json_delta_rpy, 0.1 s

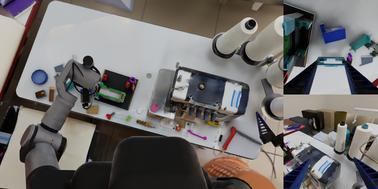R 243 -417 390, 89 36 -27, 38 -93 2, 103. L 425 254 54, 15 15 -98, -3 99 15, 64. Camera 145 -1 1159, 18 0 -98, 0 -100 0

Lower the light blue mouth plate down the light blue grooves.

{"left": {"position": {"x": -1.8, "y": -1.0, "z": 3.9}, "rotation": {"roll": 1.5, "pitch": 1.7, "yaw": -3.5}, "grip": 0.22}}
